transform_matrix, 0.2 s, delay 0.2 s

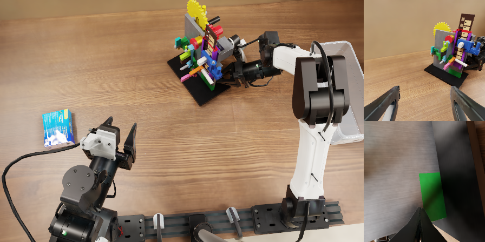R 428 -97 54, 6 92 -40, 5 -40 -92, 0. L 217 170 243, 93 -34 -14, -34 -94 0, 57. Camera -41 47 891, 37 -2 -93, -8 -100 -1
right matrix: 0.997 0.050 0.057 0.428 -0.033 -0.400 0.916 -0.097 0.069 -0.915 -0.397 0.054; gripper: 0.000
left matrix: 0.129 -0.338 0.932 0.217 -0.044 -0.941 -0.335 0.170 0.991 0.002 -0.136 0.243; gripper: 0.057

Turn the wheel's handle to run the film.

right matrix: 1.000 0.030 -0.006 0.408 0.016 -0.345 0.938 -0.068 0.026 -0.938 -0.346 0.059
left matrix: 0.127 -0.339 0.932 0.217 -0.044 -0.941 -0.336 0.170 0.991 0.002 -0.135 0.243
